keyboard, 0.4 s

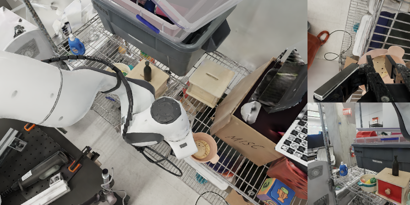R 104 792 237, 23 97 6, 39 -15 91, 27. Camera 891, -1 89 46, 100 1 0

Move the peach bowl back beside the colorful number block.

> d32 f10 s38 k5 q1 l11 x1
